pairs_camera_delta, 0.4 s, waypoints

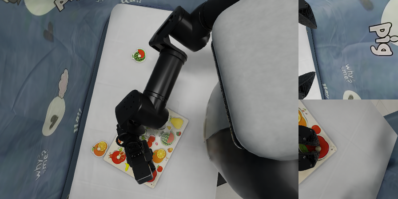R -6 275 825, 22 70 68, -93 35 -7, 11. L -204 342 583, -75 -23 61, 41 -89 17, 92. Camera 887, 0 -18 -98

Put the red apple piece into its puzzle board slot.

R: position x=+0 y=+0 z=+2 rotation rx=+0.4 ry=+0.0 rz=+0.4 grip=-11
